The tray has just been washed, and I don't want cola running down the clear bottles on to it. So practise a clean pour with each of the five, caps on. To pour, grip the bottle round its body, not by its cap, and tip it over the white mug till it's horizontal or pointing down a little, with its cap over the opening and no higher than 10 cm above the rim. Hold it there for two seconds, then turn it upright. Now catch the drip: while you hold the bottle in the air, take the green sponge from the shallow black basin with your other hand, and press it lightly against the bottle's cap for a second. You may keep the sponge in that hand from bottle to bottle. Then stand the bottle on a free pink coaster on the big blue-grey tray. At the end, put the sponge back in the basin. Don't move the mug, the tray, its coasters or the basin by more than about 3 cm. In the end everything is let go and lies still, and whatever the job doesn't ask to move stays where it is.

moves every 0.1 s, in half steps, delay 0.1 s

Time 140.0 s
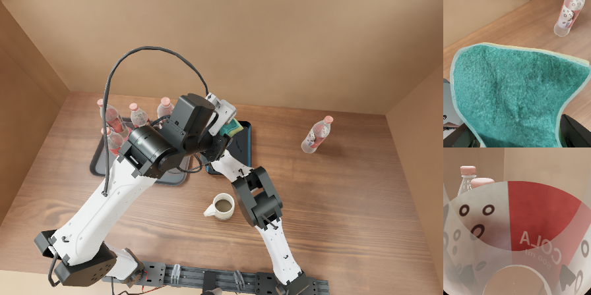C561 R450678377418507557557495582062 L502633331547569555576501435059

R516650518468516485490
R518652518468516485490
R522650516468518485490
R524642516468518485490
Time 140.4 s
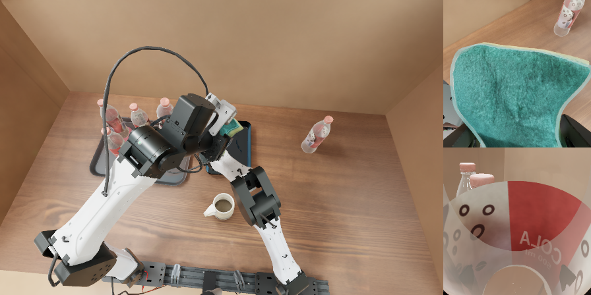C561 R449680378418507557556495582062 L502633331547569555576501435058

R522644516470518485490
R522642516470518485490
R522644514470518485490
R523642514468518485490
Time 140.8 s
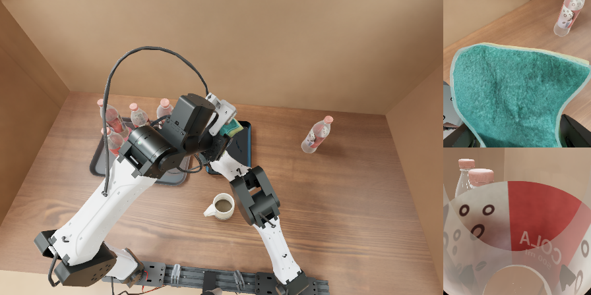C561 R449681378418507557556495582062 L502633331547569555576501435058

R522644516470518485490
R524642516470518485490
R524642516470518485490
R523646514470518485490
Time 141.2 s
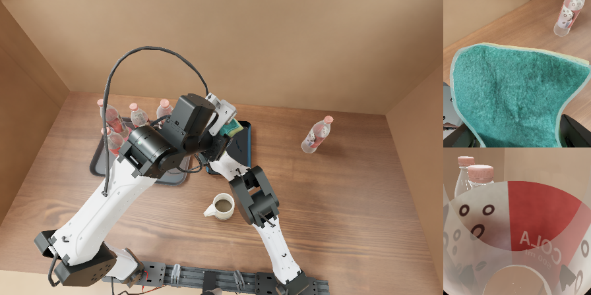C561 R449682378418507556556495583062 L502633331547569555576501435058

R523642514471518487490
R523642514470518485490
R524646516468518485490
R524642516468518485490
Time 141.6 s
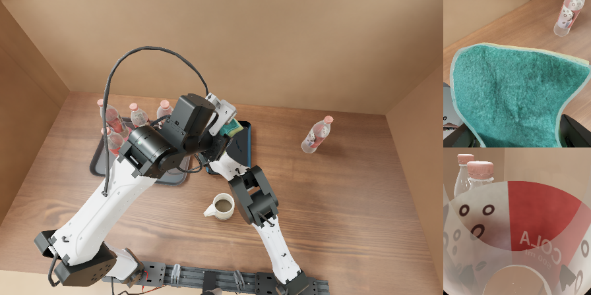C561 R448683378418507556556495583062 L502633331547569555576501435058

R523640514468518485490
R523640514468518485490
R525644514468518485490
R525644512468518485490
